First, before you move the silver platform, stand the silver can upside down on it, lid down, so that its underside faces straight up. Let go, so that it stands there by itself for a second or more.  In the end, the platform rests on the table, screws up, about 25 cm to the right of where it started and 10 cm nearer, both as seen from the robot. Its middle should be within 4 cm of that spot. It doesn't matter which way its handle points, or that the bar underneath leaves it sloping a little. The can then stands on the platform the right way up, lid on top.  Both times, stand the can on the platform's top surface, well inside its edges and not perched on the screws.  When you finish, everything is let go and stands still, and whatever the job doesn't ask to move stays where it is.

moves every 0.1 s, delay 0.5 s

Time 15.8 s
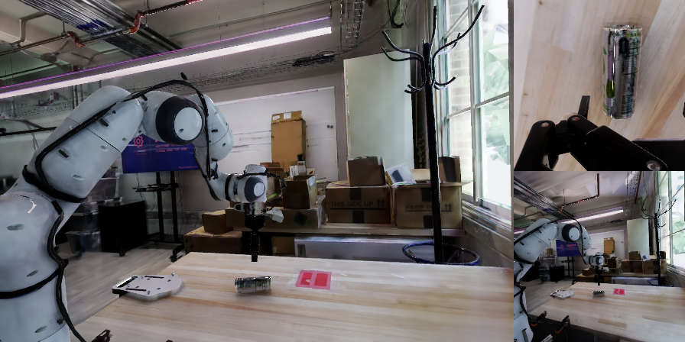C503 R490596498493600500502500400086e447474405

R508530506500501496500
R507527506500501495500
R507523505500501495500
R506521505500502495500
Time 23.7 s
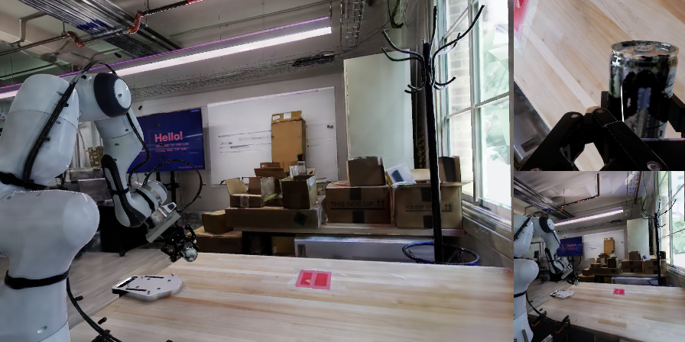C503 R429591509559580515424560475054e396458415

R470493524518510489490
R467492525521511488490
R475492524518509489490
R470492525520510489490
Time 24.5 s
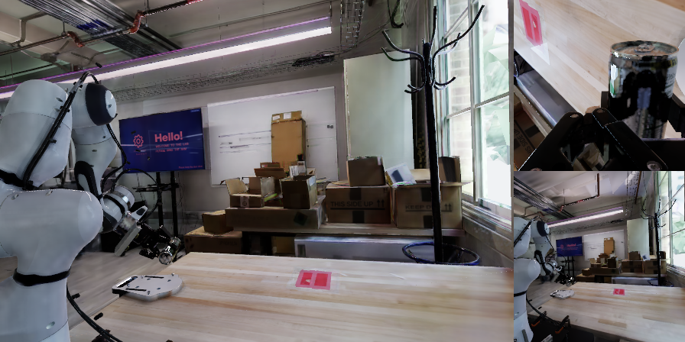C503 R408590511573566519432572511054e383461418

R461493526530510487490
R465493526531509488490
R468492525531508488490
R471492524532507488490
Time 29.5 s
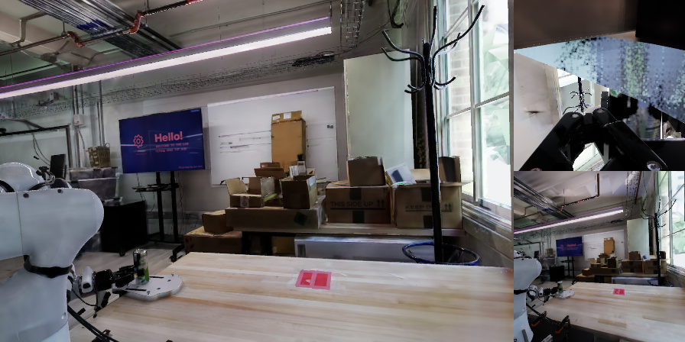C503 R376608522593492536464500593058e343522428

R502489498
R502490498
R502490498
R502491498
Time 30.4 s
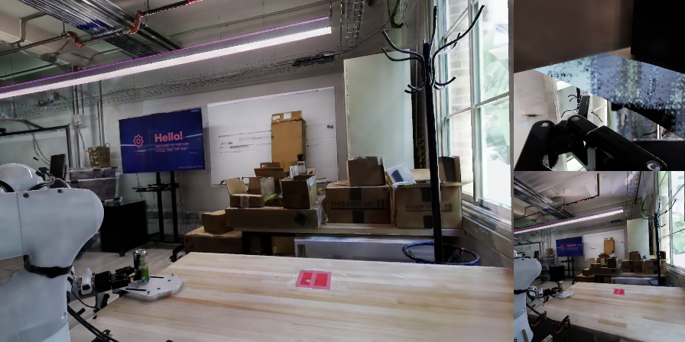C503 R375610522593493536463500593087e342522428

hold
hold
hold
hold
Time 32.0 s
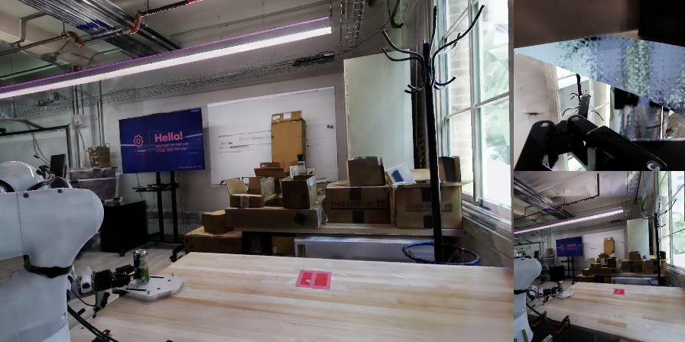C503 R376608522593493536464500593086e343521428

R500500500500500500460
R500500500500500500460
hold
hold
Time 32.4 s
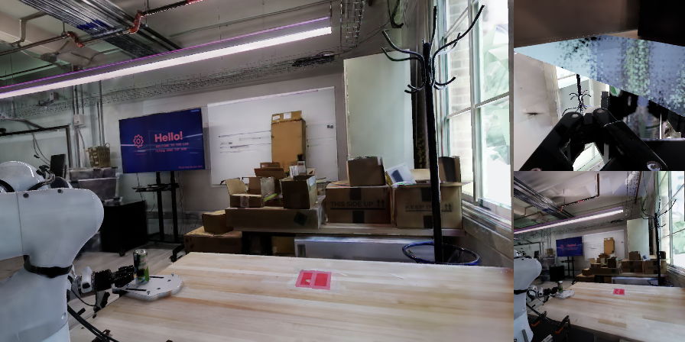C503 R376608522593493536464500593053e343521428

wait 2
R500489500499500502490
R500479501498500504490
R500461500491500503490
R501445500484501502490
R501453499463501492490
R502468497447501485490
R502484496454500485490
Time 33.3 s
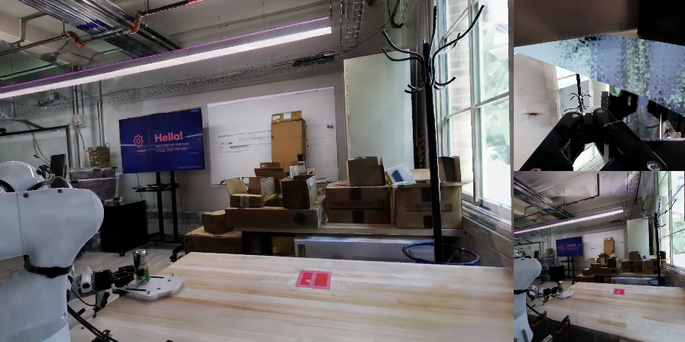C503 R376608522593493536464500593053e343519428

R503495496448499481490
R502499498442499478490
R501499500453499482490
R501496501448499480490
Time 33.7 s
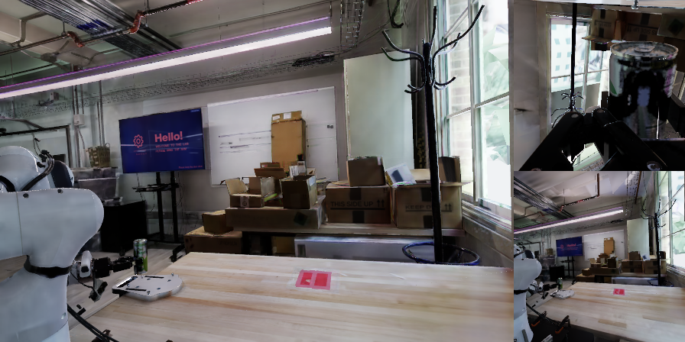C503 R375596523594498535466519592053e344508428

R501494502443500478490
R501493502453500482490
R501492501448500479490
R501492501443500477490
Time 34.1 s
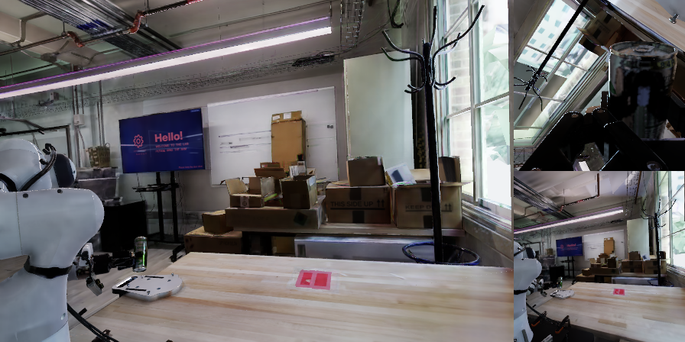C503 R376595522593500536474568568053e346503428

R500492501453500481490
R501491500449500479490
R501491500444500477490
R501490500454500480490
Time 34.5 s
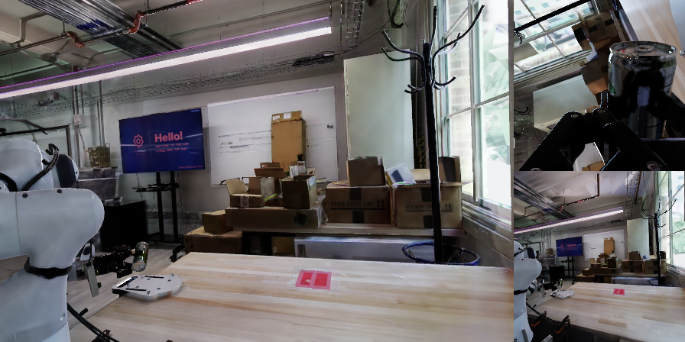C503 R376596522593501536489596525053e347503429

R502490499449500478490
R502490499444500476490
R501490499455500480490
R501490499450500479490
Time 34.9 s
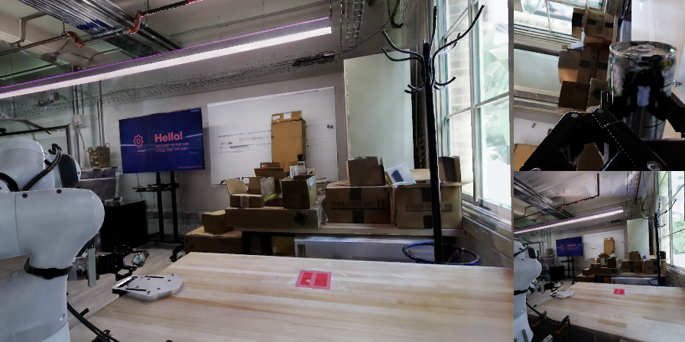C503 R376596522593502536509596473053e348503429

R502489499445500476490
R502489499455500480490
R510494497468500488490
R517499495479500494490
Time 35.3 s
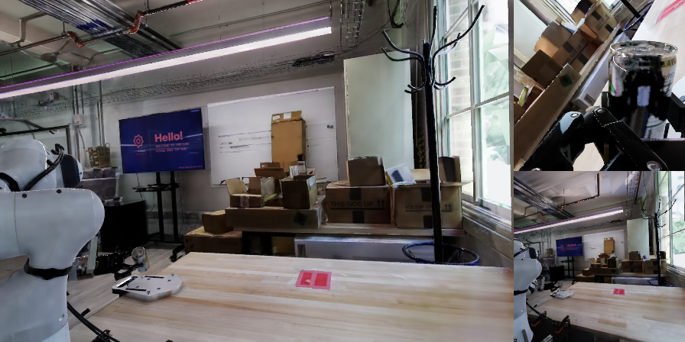C503 R376596522593502536526565429053e349503430

R521502494484500498490
R521503495487500500490
R518502496490500501490
R511498498493499500490
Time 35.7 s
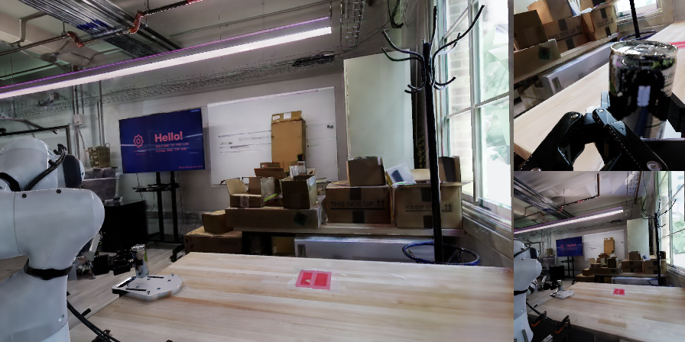C503 R376596522593502536535519409053e350502431

R505499499496499500490
R501500500497499499490
R500503501
R500505502
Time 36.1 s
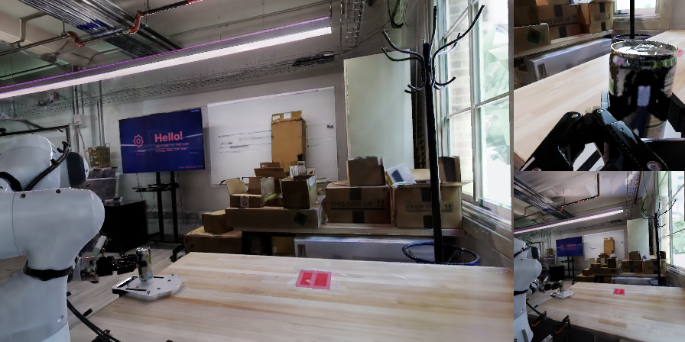C503 R380598521593505535535505406053e352501432

R501506503
R502506503
R502505504
R502503504
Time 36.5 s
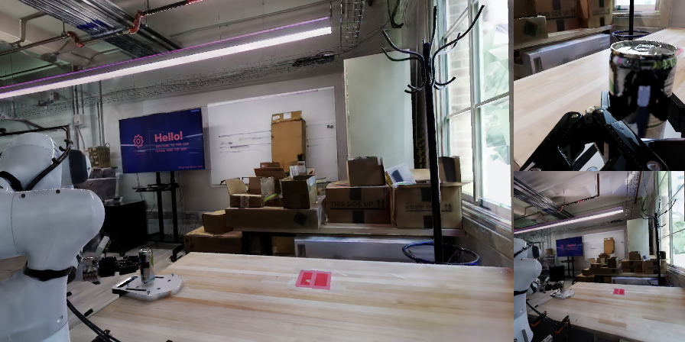C503 R383600519593507535535501406053e354499432

R501503504
R501503504
R501503504
R501503504
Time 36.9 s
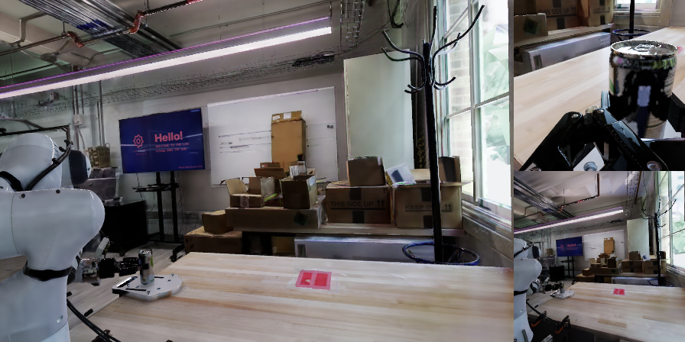C503 R383601519593508535535500406053e354499432

R501503504
R501503503
R501502503
R501503502
R500503500
R500503500
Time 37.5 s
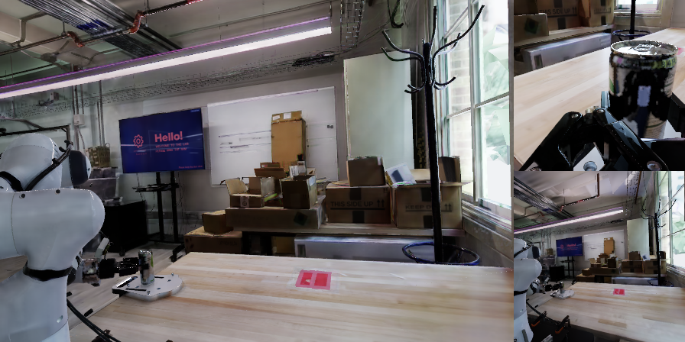C503 R383601519593507536536500407053e354500432

R500503499
R500503499
R500503499
R500503499
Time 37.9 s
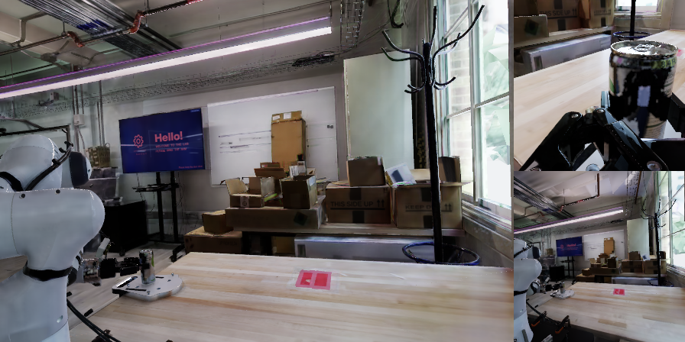C503 R383601520593507535536499407053e354501432

R500503499
R500503499
R500503499
R499501499500500501534
R499500499500500501534
R499500499500500501534
R500497499500500501526
R485492496499500506516
R471488492497500512506
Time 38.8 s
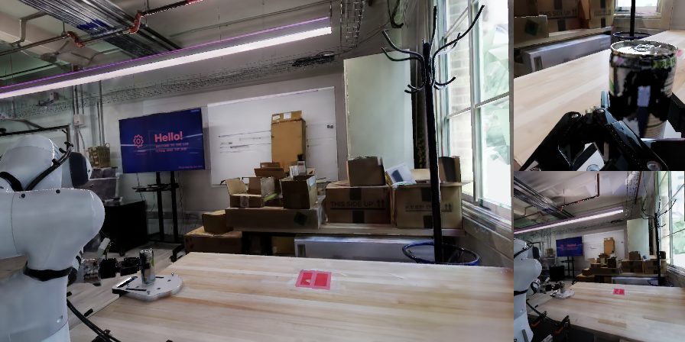C503 R383601520593506535536499407053e354501433

R472486491497501512500
R470484488494499515500
R472485488492497519500
R475488487490493521500
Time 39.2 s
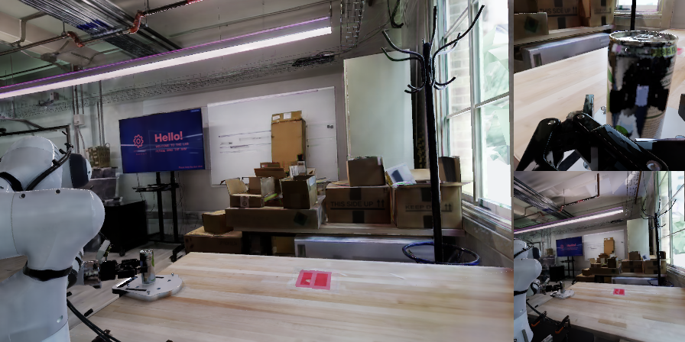C503 R383603520593507536536498407084e353501433

R478487486489490522500
R481488486488488521500
R483488486488486520500
R484489489488484519500
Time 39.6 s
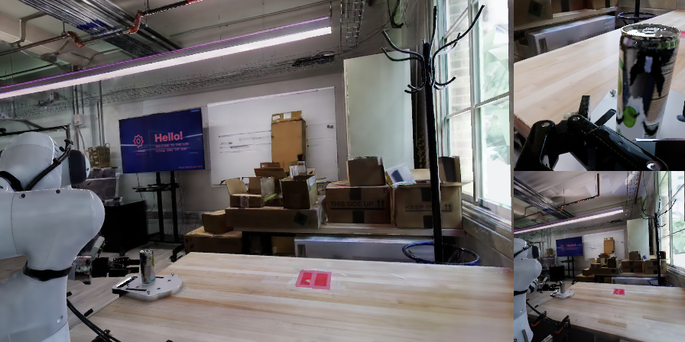C503 R374603520591519537538500407087e354497431

R485490490488484519500
R487492491487484518500
R488493493486483517500
R489494494486483516500
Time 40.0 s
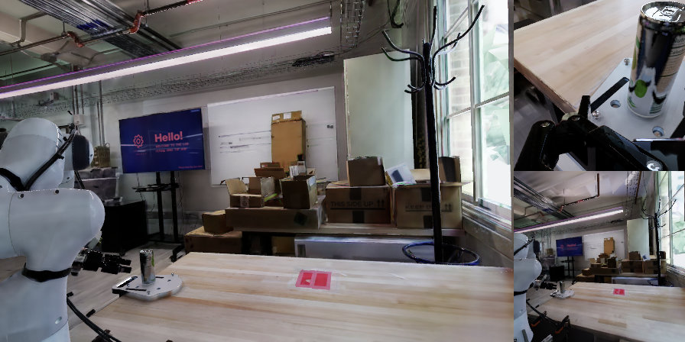C503 R365604520580542542547500411087e359486429

R489495495485483516500
R489496496485483515500
R490497496484484515500
R490498496483485514500
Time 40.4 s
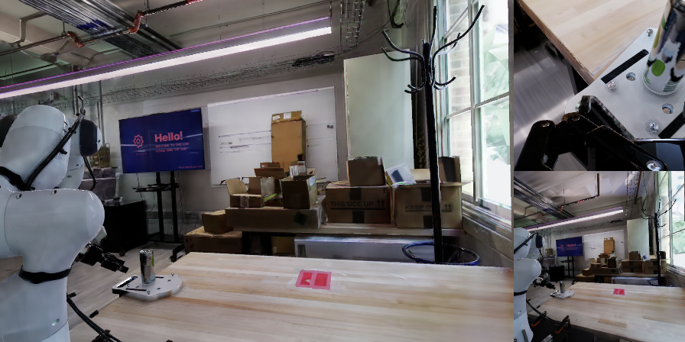C503 R359605521563562547560500420087e368477428

R490499497482485513500
R490499499482484513500
R489501502482484513500
R489504504482484512500
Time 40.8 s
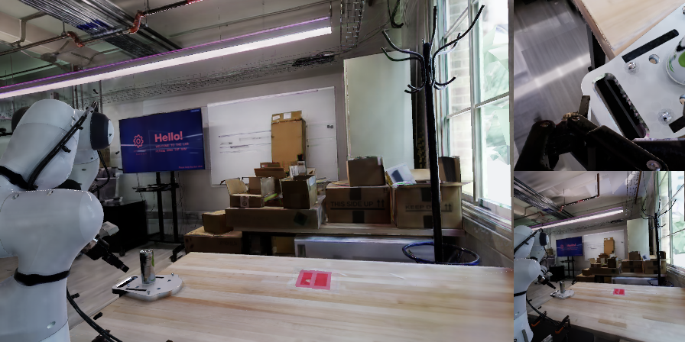C503 R355607524543578546573500431087e376473428

R489506505483485511500
R488506503486488509500
R489506502485488508500
R490506501484488507500
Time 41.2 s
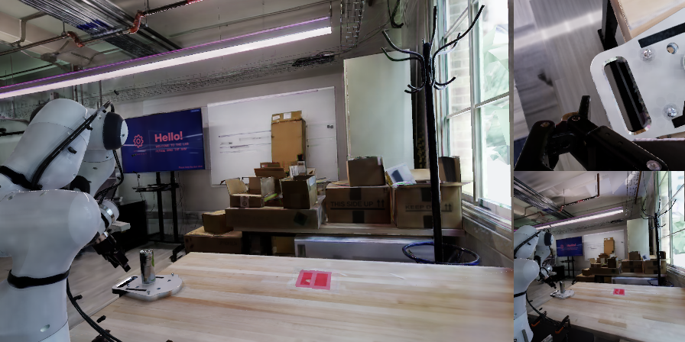C503 R353609524528589537581499442087e384473430

R490504500486490506500
R491503501484488506500
R491503499481486506500
R491501498485489505500
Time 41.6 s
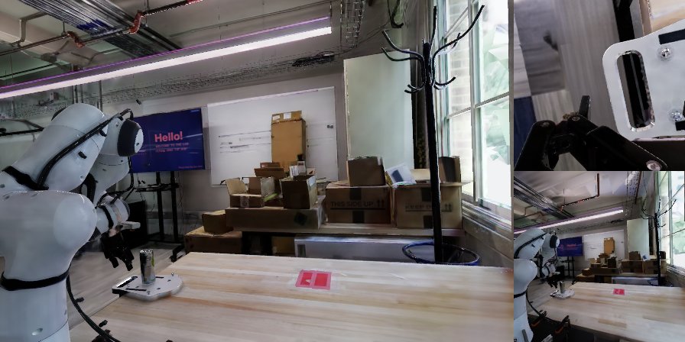C503 R352610527511597523589500455087e395477433

R491500499491493504500
R492499497495497503500
R493498493496498501500
R493496492496498501500
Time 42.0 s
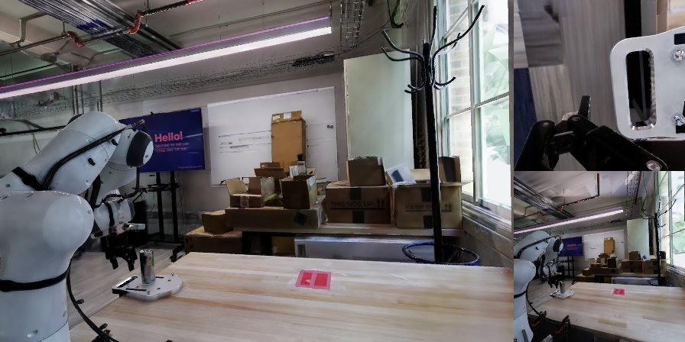C503 R351612528504599510594499465087e400483437

R494495492496498500500
R496495494
R498496496
R501498497
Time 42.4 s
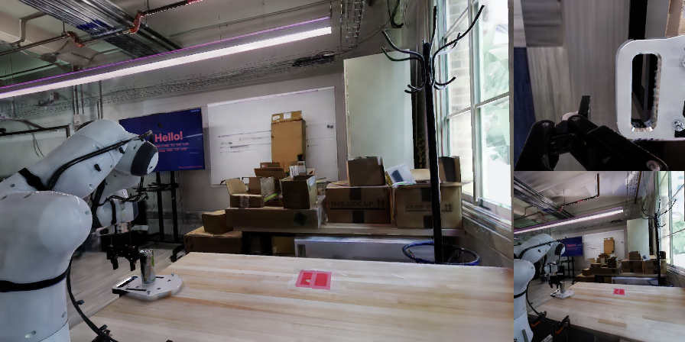C503 R351613530500600503596500471087e402488439

R502499498
R502499499
hold
hold
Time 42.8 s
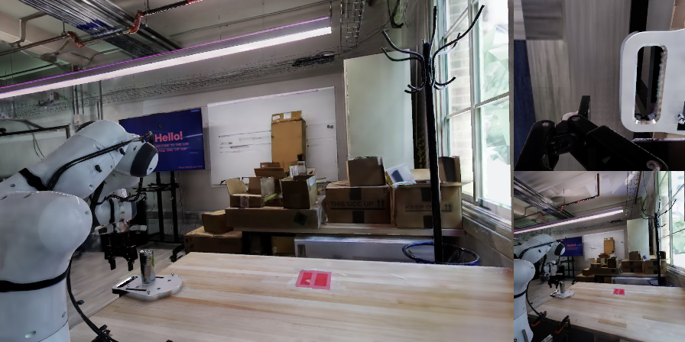C503 R349612528500600500596500472087e402488439

hold
hold
R500504499501500500460
R499509499501500500460
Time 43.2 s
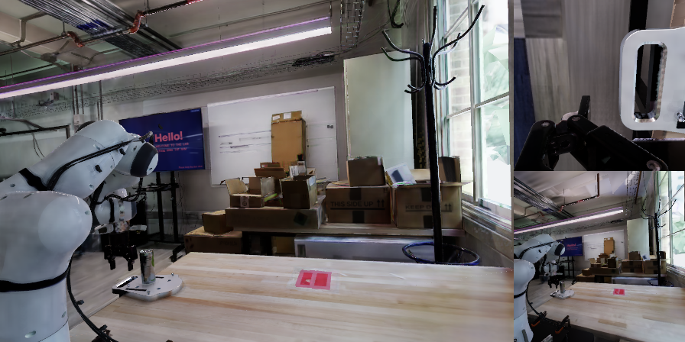C503 R349612528500600499596500473087e402488439

R499514499501500500460
R499519499501500500463
R500522501501500500474
R500524503502500500484
R499525505503500500494
R498525507503500500500
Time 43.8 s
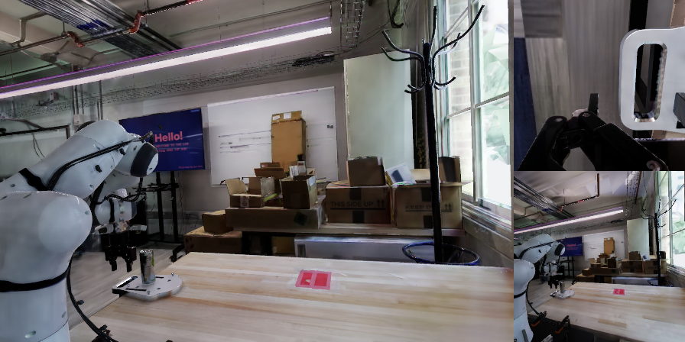C503 R349612527500600499596500473068e402489439

R498523508503500499500
R498518509503500499500
R497516511504500499500
R497515511504500499500
